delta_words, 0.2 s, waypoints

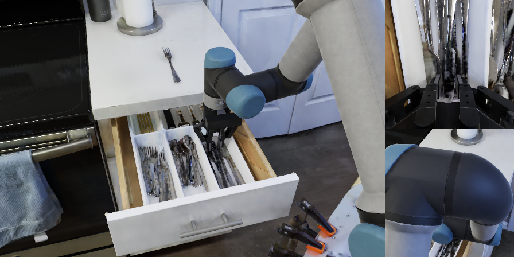R 65 724 749, 0 100 0, -98 0 -20, 23. Camera 584, 0 66 75, 100 0 0

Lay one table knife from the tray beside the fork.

R left 1 down 4 tipaway 0 close 1
